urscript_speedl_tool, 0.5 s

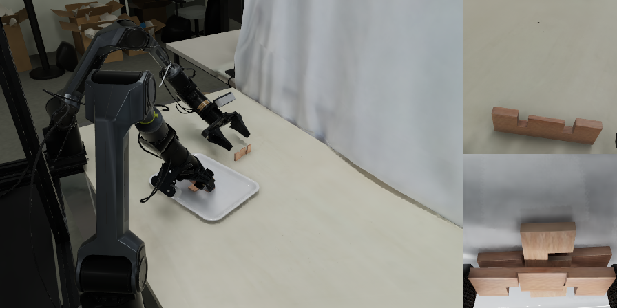R -85 626 826, 35 84 41, -72 -4 70, 74. L 17 607 1007, 70 49 -52, -57 -4 -82, 88. Camera 656, 0 55 84, 100 0 0

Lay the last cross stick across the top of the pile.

speedl(in_tool([0.001, 0.000, 0.002, 0.01, 0.00, -0.03]), a=5) # right
rq_move(169) # right
speedl(in_tool([-0.002, 0.002, 0.002, -0.04, 0.00, 0.06]), a=5) # left
rq_move(27) # left
